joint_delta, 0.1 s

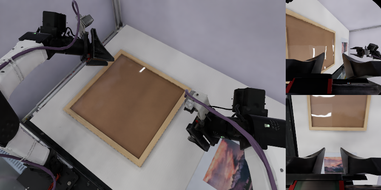R joints 24 116 115 -70 -36 -58, 366 -50 188, -2 65 -76, 100 0 -3, 58. L joints 25 97 79 -31 55 -20, 412 342 213, 69 -58 -44, 1 -59 81, 70. Camera 137 -6 756, 37 26 -89, 57 -82 0

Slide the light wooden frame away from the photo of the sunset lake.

R496491506490495494501 L500500500500500500501
